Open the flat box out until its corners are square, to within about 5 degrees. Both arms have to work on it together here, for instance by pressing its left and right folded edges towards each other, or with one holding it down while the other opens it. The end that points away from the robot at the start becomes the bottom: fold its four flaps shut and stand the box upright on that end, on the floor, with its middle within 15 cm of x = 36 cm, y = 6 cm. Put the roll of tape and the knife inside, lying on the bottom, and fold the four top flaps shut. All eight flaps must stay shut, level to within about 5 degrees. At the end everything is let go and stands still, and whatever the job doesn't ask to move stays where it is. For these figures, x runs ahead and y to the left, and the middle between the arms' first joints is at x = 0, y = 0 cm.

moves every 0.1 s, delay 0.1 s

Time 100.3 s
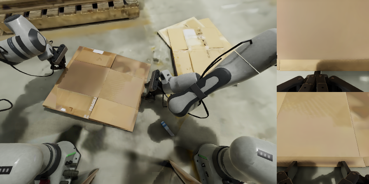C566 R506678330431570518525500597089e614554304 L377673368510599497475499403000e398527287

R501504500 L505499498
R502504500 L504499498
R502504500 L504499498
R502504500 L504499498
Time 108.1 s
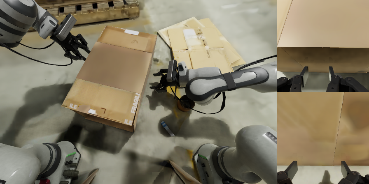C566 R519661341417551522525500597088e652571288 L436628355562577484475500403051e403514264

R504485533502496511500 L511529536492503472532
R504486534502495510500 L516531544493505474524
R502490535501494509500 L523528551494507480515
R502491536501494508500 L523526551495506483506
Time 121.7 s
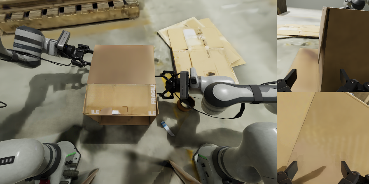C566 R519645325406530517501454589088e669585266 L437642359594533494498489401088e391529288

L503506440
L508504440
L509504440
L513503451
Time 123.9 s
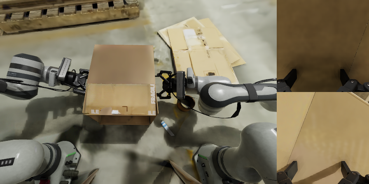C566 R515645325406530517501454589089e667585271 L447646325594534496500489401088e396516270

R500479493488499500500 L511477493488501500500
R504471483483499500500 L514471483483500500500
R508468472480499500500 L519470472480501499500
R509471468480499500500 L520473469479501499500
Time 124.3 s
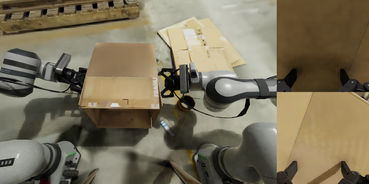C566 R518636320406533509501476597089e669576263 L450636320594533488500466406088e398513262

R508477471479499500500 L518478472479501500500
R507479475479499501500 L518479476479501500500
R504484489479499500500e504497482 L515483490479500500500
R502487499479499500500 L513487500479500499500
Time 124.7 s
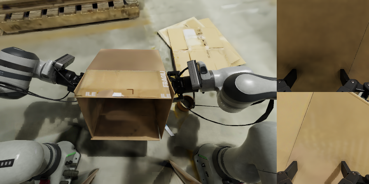C566 R523628310406534499501508600089e671569251 L455628310594527479500438421088e399512258

R499491518479499500500 L510492519478501500500
R497492530478499501500 L508494530477501500500
R495497539477499500500 L506498540477501500500
R493500541476499500500 L505500541477501499500
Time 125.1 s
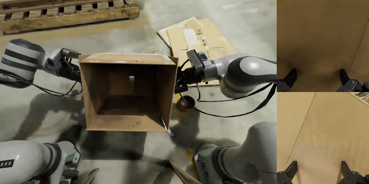C566 R524625321406531488501540592089e670569256 L456625321594519471501416446088e398517270

R494506541476499500500 L505505542477501499500
R495509541477499501500 L506507542477501499500
R495511538478499501500 L506510539478501500500
R495513536479499500500 L506510538479500500500
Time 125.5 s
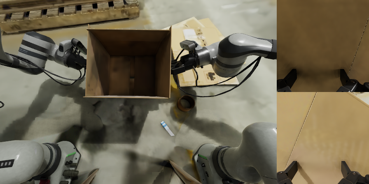C566 R524629338406524478501569572089e664572272 L456629338594508466500402478088e395528288

R495514530482499500500 L505512533482500500500
R494514527483499500500 L505513529483500500500
R495513520486499500500 L505511523486500500500
R495511516489499500500 L506510519489500500500
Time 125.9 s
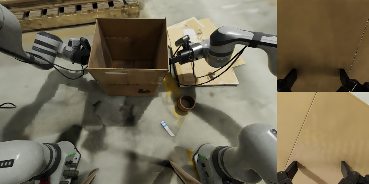C566 R524634348406519473501583555089e659576282 L456634348594500465500400501088e394539299

R495507510493499500500 L506506512493500500500
R495505506495500500500 L505505509496500500500
R495503502 L505503505
R496502500 L504502503
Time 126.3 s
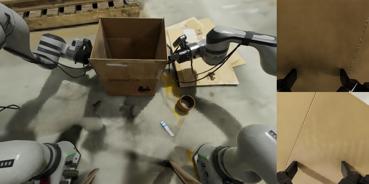C566 R524638352406516471501589546089e656579286 L456637353594497465501401510088e393546304

R497502500 L503501501
R498503500 L502502501
R500502500 L499501501
R503502500 L497501501
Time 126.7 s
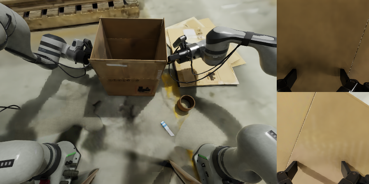C566 R524638352406515471500589546088e656579286 L456638353594497465500401510088e393546304

R503502500 L497500501
R502502500
R500503500
R499503500
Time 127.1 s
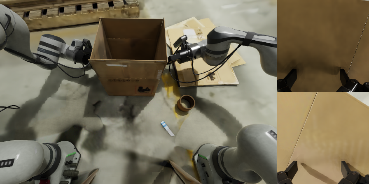C566 R525638352406515471500589546088e656580286 L455638353594497465500401510088e392546304

R500503500
R500502501
hold
hold
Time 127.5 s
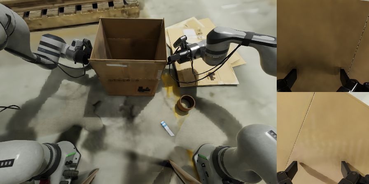C566 R525638352406516471501589546088e656579286 L455638353594497465501401510088e393546304

hold
hold
hold
L484495501500500500464
L468491501500500500464
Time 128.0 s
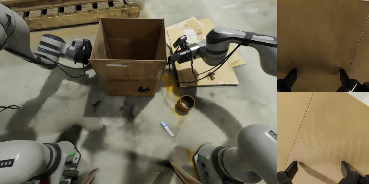C566 R525638352406516471501589546088e656579286 L454638353594497465501401510086e392544303

L473463497498501504466
L493439491496503508475
L510427486496504514485
L506433485495503515494
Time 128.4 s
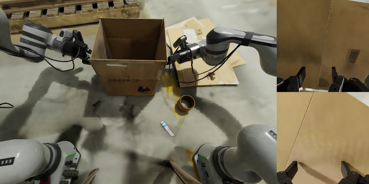C566 R525638352406516471501589546088e656579286 L449616351592505461512402514051e392533293

L499438484495502515500
L500437483495503516500
L506436479495504520500
L506438476495503523500
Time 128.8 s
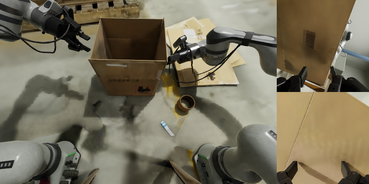C566 R525638352406516471501589546088e656579286 L449592345587522457533408520051e397519274

L511460470497501529500
L518480466499500533500
L541501464502498533500
L554507466504496531500
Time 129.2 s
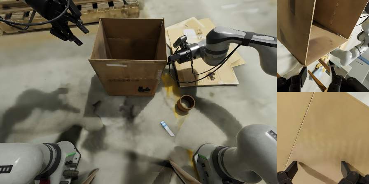C566 R525638352406516471501589546088e656579286 L457577330566560454573436522051e403510249

L561511468505495529500
L559509471506494527500
R517496499500500500460 L558509474506494524500
R535492499500500500460 L558510473506494523500
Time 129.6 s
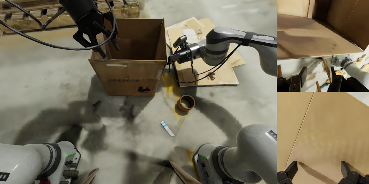C566 R526638352406516471501589546086e657576284 L484580317539585464591468525051e408509235

R550490485498499488460 L557511471505494521500
R551492471495499476461 L557512471506494519500
R536494461494498466471 L552520470506493515500
R527496462494499465482 L549527468507492512500
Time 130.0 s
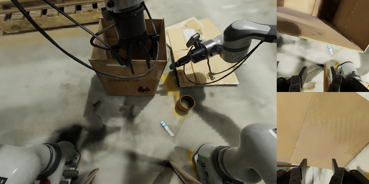C566 R547636343415542468528587541044e656557272 L508586303517595474595492532051e413509235

R531501461494500466492e467430465 L541540469506492509500
R539502459493501467500e463439460 L538547471506492508500
R550509456493503468500 L533555476506492507500
R552515456494505468500 L531557478506493506500
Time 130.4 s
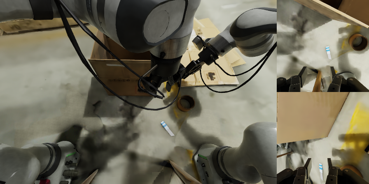C566 R563638327445575463568566532036e640528258 L524605290507598484591501542051e419511242

R541520457495506467500 L526560479506493504500
R530520459494506467500 L523561481505493504500
R515520466494505467500 L519563482506494503500
R508520470494505466500 L518563484506494503500
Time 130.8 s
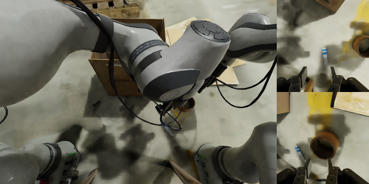C566 R577647310484589458594527520036e619515249 L533630280501600492586503551051e428516255

R503515480496503474500 L514565485506493501500
R501511487496502482500 L512565486505493501500
R501504496498502494500 L508551490504495500500
L505536494504497500500
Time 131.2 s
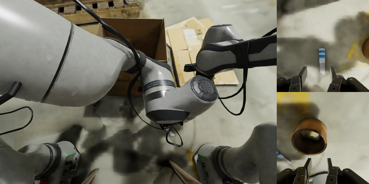C566 R578652303509588454599499516036e603511251 L538657273500600498581502559051e438523265

R498498500 L502512500503498500500
R500499499 L500502500
hold
hold
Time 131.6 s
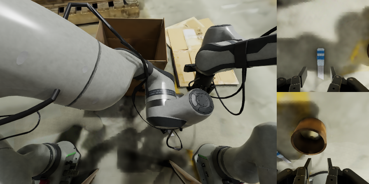C566 R578652303507588454599500516036e603511252 L539660273500600500580500560051e442526267

hold
hold
hold
hold
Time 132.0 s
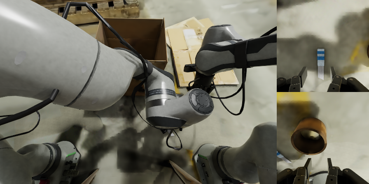C566 R578652303507588454599500516036e599511252 L539660273500600500580500560051e442526267

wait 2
R506517505 L501517499500498500500
R512534510 L502534499499496500500
R509541510 L504541498
R498535505 L504535501
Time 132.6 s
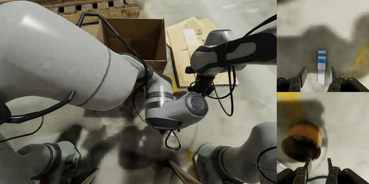C566 R582662305509588453599499517036e583513256 L539671272500600498578501563051e446529269

R494521502 L503518502
R501511504 L502512500
R500505502500501500464 L502506500501500500460
R498504501500500499464 L501503501501500500460
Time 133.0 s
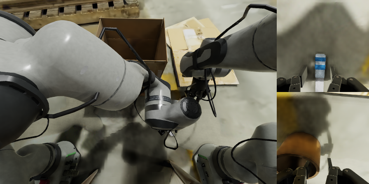C566 R581668305507588453599500516034e567518260 L539677273500600499578501563049e450534271

R499502502501500499466e500500501 L501501500501500500460
R500500502501500500477e504499501 L501501500500499500460
R500500500500500500487 L501501501500499500470
R500500500500500500490 L500501500500500500478
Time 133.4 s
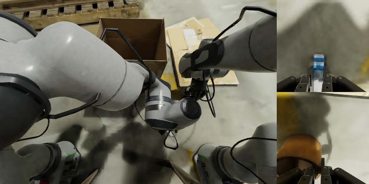C566 R581669306508588453599500516011e566519260 L539677273500600500577500563022e450534271

R500500501500500500490 L501501500500500500478
R500500501500500500490 L501501500500500500478
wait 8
R500483500 L500484500
R500466500 L500468500
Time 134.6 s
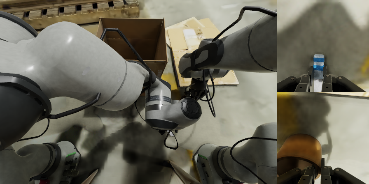C566 R581667306508588453599499516011e572517259 L540676273500600500577500563022e449532270

R498458500 L498457500
R500463500499501501490 L495460500
R501468501 L496467500
R499466503498500499490 L497467502499499500490
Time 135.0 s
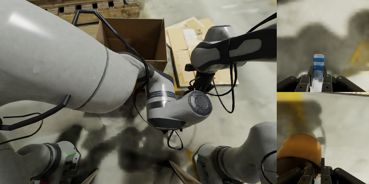C566 R580651307507588453599501515011e595511253 L540660273500600500577500563022e442525264

R498453507498500499490e543502488 L494451506500497500490
R497440511497499499490e524501487 L492438508500495500490
R494432512499499499490 L488431514500493500490
R497433509501500499490 L486435515499492501490
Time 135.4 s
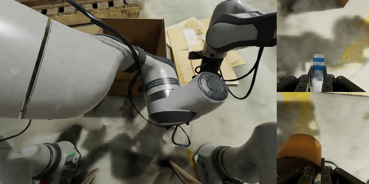C566 R578628311507586450599501516011e613512248 L537637278501600501572499569022e433518256

R498436507503500499490 L485440519499491501490
R496435506 L485440521499490500490
R497450506502500499490 L482441524499489500490
R497466504 L480443525499488500490
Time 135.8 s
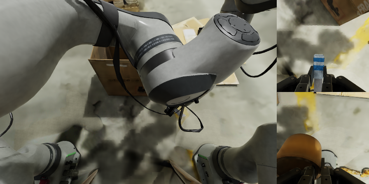C566 R577605314507588453599500516011e621514243 L532615286500600500562500579022e424513248

R499488500e497499496 L478447529499487501490
R500497499e496498498 L475450531499487501490
L471456535498486501490
R499502500 L469459537498486500490
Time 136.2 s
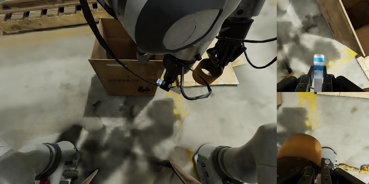C566 R577598315508588453599500516011e621513242 L521591302500600499542501591022e418511244

L467464540498486501490
L467466541498486501490
L472485547499488501490
L477503551499489500490
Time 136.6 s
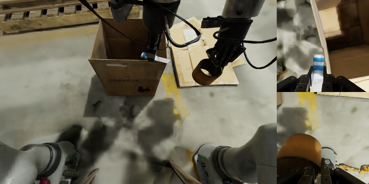C566 R577599315508588453599500516011e621513242 L507578322499600497522503598022e417511247

L485532545499492500490
L489545538500495500490
L493554528501497500490
L494556526501497500490
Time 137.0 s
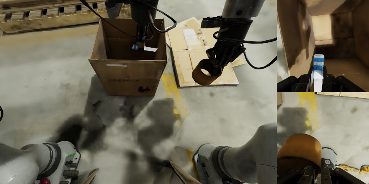C566 R577599315507588453599500516011e621513242 L502596339499600496512504599022e419513257

L495557524500497500490
L497558522
L499559517
L500560515
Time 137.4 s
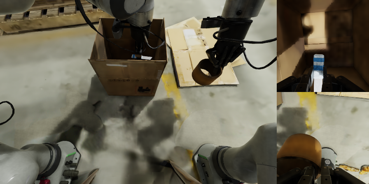C566 R577599315507588453599500516011e621513242 L500622349498600496509504599022e423518269

L502561512502500501490
L503561512
L505560509502500502490
L505560509502500503490
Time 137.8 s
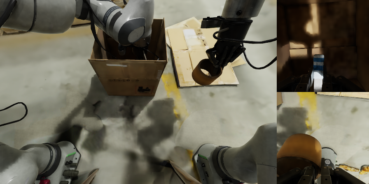C566 R577599315507588453599500516011e621513242 L501646353497600497509503600022e427525278

L507552506503500503490
L508544504503500502490
L503529502
L501520502
